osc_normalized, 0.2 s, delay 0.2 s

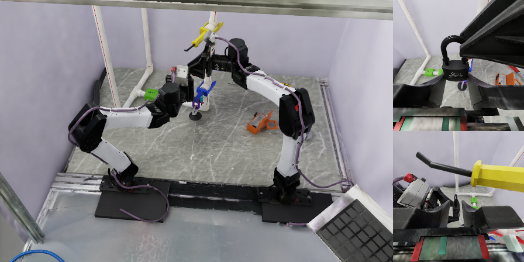R 318 83 359, 14 99 -1, 99 -14 1, 33. L 319 103 269, 99 -15 0, -15 -99 0, 53. Camera -740 -45 1165, 67 7 -74, 9 -100 -1

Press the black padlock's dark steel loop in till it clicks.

[0.003, 0.019, -0.002, 0.000, 0.000, 0.000, 0.26, 0.000, 0.000, 0.000, 0.000, 0.000, 0.000, 0.75]
